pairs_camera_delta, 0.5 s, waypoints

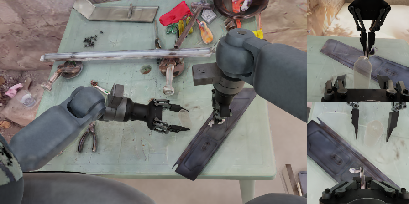R 182 57 908, 1 56 83, -5 -83 55, 7. L 99 54 935, 96 17 21, -3 83 -55, 61. Camera 850, -24 -54 -81

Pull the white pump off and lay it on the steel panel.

R: position x=+3 y=+9 z=+12 rotation rx=+0.1 ry=+0.4 rz=-0.8 grip=+47 | L: position x=-50 y=-23 z=-29 rotation rx=+0.0 ry=+0.0 rz=-0.1 grip=+2
